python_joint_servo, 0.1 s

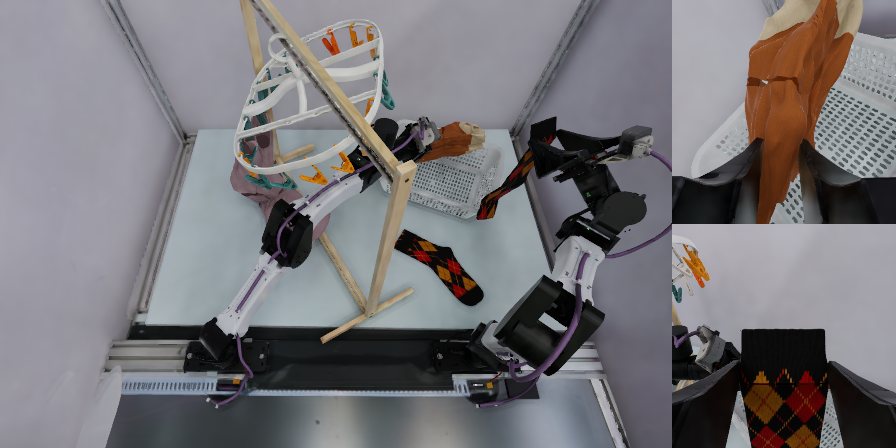R joints -41 74 51 62 -59 41, 345 -397 412, 86 39 33, 44 -89 -10, 72. L joints -41 152 142 2 21 24, 521 -212 208, 46 -88 -13, -85 -39 -37, 27. Camera -185 19 967, 51 2 -86, 1 -100 -2
right.servo_j([-0.718, 1.294, 0.889, 1.078, -1.035, 0.718])
right.gripper.move(0.072)
left.servo_j([-0.720, 2.655, 2.479, 0.034, 0.375, 0.421])
left.gripper.move(0.027)

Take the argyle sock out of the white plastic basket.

right.servo_j([-0.724, 1.289, 0.914, 1.117, -1.022, 0.691])
right.gripper.move(0.031)
left.servo_j([-0.762, 2.728, 2.601, -0.215, 0.350, 0.742])
left.gripper.move(0.014)
